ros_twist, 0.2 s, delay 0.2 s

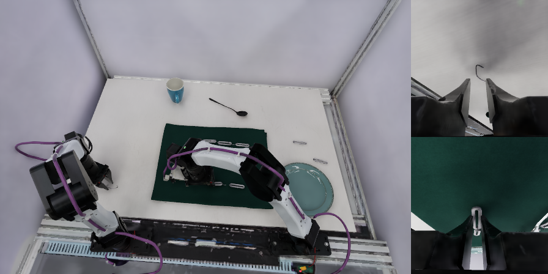R 218 -1 22, 2 -17 -98, 100 -4 3, 12. L 202 400 28, -1 0 -100, 92 -39 -1, 24. Camera -162 28 930, 55 0 -84, 1 -100 1

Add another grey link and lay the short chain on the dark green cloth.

right_twist: {linear: {x: 0.000, y: 0.000, z: 0.000}, angular: {x: 0.00, y: 0.00, z: 0.00}}
right_gripper: {position: 0.027}
left_twist: {linear: {x: 0.000, y: 0.000, z: 0.000}, angular: {x: 0.00, y: 0.00, z: 0.00}}
left_gripper: {position: 0.025}
